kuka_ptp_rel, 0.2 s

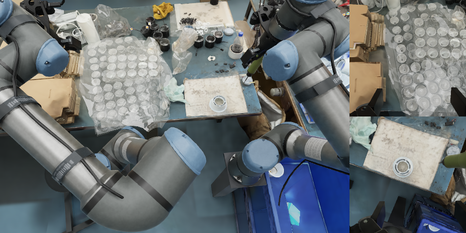R joints -63 -52 -111 -95 89 6, 301 -307 381, 19 7 -98, 33 -94 0, 88. L joints -44 -53 -110 -85 70 41, 373 363 430, 49 0 -87, 0 -100 0, 88. Camera -194 24 961, 46 -3 -89, -9 -100 -1

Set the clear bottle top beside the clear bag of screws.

R: PTP_REL {A1 2.33, A2 -10.65, A3 1.66, A4 8.28, A5 -0.36, A6 2.28}
